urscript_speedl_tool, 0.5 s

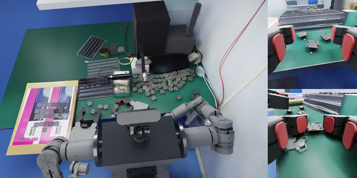R -194 1260 564, -88 24 41, 42 2 91, 17. L -374 1225 510, 8 25 97, 99 6 -10, 106. Camera 1284, -2 87 50, 100 2 0

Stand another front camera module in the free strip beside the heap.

speedl(in_tool([0.073, -0.003, -0.019, 0.00, 0.00, 0.00]), a=5) # right
rq_move(236) # right
speedl(in_tool([0.000, 0.000, 0.000, 0.00, 0.00, 0.00]), a=5) # left
rq_move(0) # left
